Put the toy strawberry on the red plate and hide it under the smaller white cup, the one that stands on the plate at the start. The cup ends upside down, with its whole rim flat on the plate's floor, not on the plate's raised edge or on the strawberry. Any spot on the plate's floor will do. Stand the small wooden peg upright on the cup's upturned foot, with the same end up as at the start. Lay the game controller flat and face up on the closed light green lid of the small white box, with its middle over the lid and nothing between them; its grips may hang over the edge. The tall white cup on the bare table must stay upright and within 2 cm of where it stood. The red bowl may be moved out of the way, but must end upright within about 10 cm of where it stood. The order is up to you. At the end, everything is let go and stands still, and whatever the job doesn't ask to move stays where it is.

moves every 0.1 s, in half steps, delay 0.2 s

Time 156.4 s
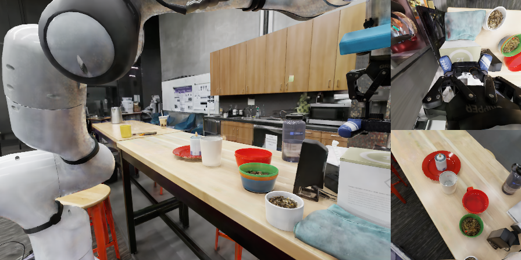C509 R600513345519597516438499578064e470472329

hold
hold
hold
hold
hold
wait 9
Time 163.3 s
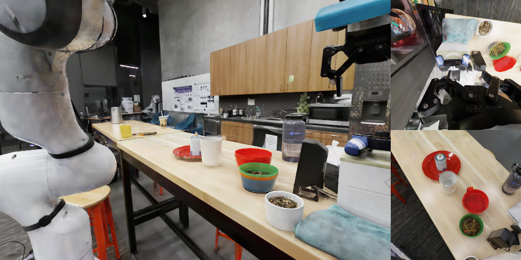C509 R587502344523595522432500573088e454462333

hold
hold
hold
hold
hold
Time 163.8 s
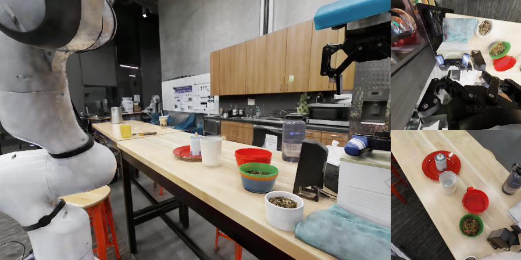C509 R588501345524595522432500573088e454462333

hold
hold
hold
hold
hold
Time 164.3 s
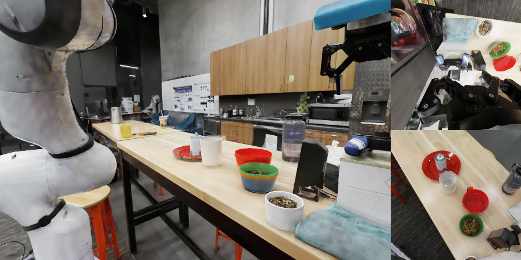C509 R588501345524595522432500573088e454462333

hold
hold
hold
hold
